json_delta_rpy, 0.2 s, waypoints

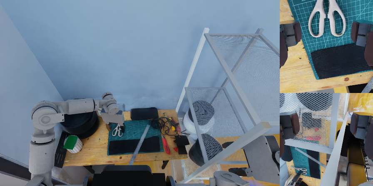R 172 -503 416, 27 1 -96, -96 -1 -27, 101. L 501 145 66, 0 0 -100, -18 -98 0, 102. Camera -45 -36 1195, 64 -1 -77, -1 -100 1

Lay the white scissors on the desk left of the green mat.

{"right": {"position": {"x": 1.8, "y": 0.8, "z": 1.8}, "rotation": {"roll": 0.0, "pitch": -0.1, "yaw": -0.1}}, "left": {"position": {"x": 0.1, "y": -1.8, "z": -11.2}, "rotation": {"roll": -0.1, "pitch": -0.1, "yaw": 0.6}}}
